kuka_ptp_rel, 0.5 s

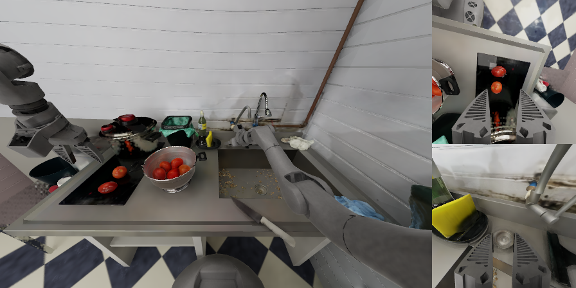R joints -8 -5 -15 -72 5 -58 15, 822 -81 27, 74 30 -61, 38 -93 0, 57. L joints -138 86 175 -92 19 -78 -77, 420 537 192, 25 18 -95, -20 97 13, 84. Base. Camera 48 25 514, 84 -1 -54, 0 -100 1

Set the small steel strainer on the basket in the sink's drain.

R: PTP_REL {A1 -18.61, A2 4.89, A3 6.39, A4 -35.74, A5 -2.79, A6 -16.75, A7 -13.08}
R: GRIP(51.2)
L: GRIP(84.6)
